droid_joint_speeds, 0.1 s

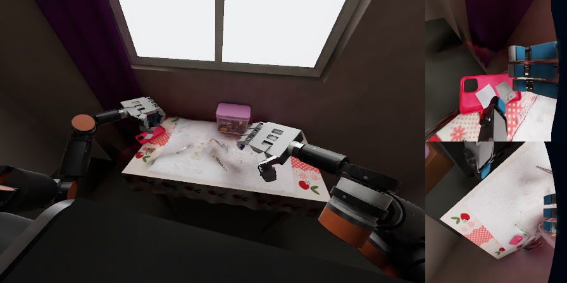R joints 156 -97 22 104 16 -74 -156, 471 -109 110, 9 -45 -89, -96 -28 4, 141, tips -102 -34 149, -164 -200 127, -134 -218 126, -105 -236 124. L joints -107 -57 -106 92 -82 -56 -116, 640 458 44, 6 27 -96, 100 -3 6, 17, tips -100 67 135, -95 109 131, -59 108 117, -32 119 108. Torso joints 350. Base. Head 12 46. Camera 126 13 553, 68 15 -72, 22 -98 0

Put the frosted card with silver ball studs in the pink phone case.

[0.00, 0.00, 0.00, 0.00, 0.00, 0.00, 0.00, 0.00, 0.000, 0.000, 0.000, 0.000, 0.000, 0.000, 0.000, 0.000, 0.000, 0.000, 0.000, 0.000, 0.02, 0.01, -0.01, -0.02, -0.03, -0.01, 0.03, 0.89, 0.000, 0.000, 0.000, 0.000, 0.000, 0.000, 0.000, 0.000, 0.000, 0.000, 0.000, 0.000, 0.000, 0.000, 0.000, 0.00, 0.00, 0.00]
